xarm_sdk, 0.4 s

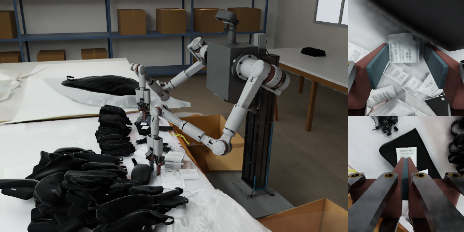R 412 -323 119, -5 -5 -100, 79 -61 0, 0. L 497 169 12, 1 -1 -100, 38 -93 2, 45. Camera 946 1676 884, -32 -88 -34, -94 34 0
right.set_servo_cartesian([411.8, -323.1, 119.4, -179.7, 4.0, 52.4])
right.set_gripper_position(0)
left.set_servo_cartesian([497.2, 169.4, 12.3, 179.1, -0.2, 22.3])
left.set_gripper_position(494)

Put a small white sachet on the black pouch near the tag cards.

right.set_servo_cartesian([411.8, -323.1, 119.5, -179.8, 4.1, 52.4])
left.set_servo_cartesian([496.1, 170.8, 14.2, 179.4, -0.3, 22.3])
left.set_gripper_position(212)
